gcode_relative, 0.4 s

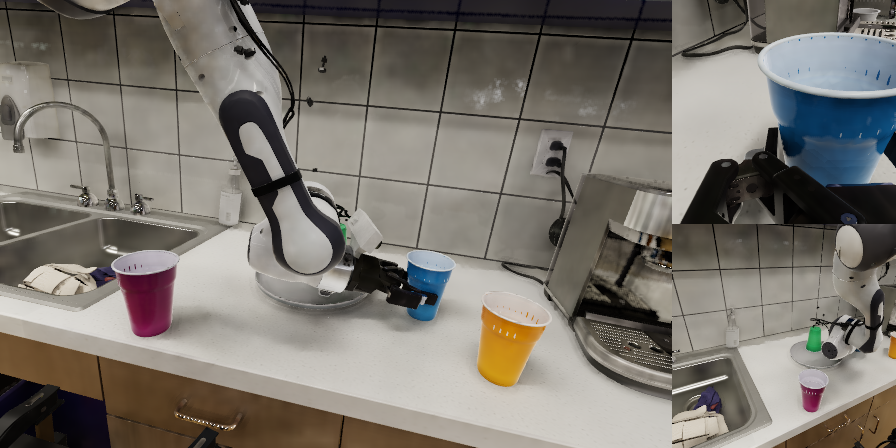R 592 -352 183, 33 -91 -23, -94 -34 0, 76. Camera -15 -265 476, 94 16 -29, 20 -98 9

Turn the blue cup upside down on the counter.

G91 G1 X-2.0 Y0.9 Z55.7
